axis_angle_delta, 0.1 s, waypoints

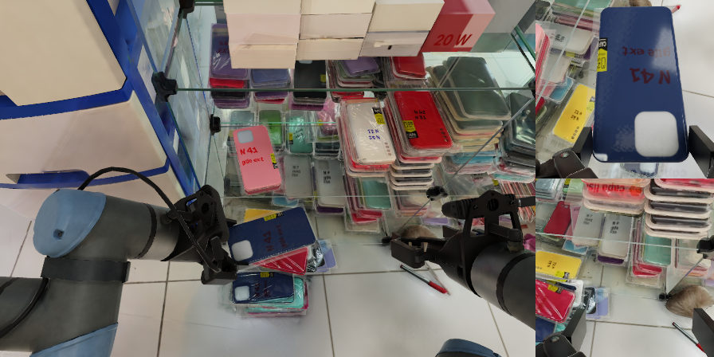R 342 -290 396, 57 6 -82, 12 -99 1, 88. L 340 35 353, 17 -56 -81, -96 -29 0, 80. Camera 162 -19 916, 50 -1 -87, -1 -100 0

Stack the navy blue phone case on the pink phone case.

right position: 0.1 0.0 0.0; rotation: 0.18 0.77 0.61 0.8
left position: 3.0 -2.0 5.0; rotation: 0.02 0.01 1.00 35.1; gripper: 7.0
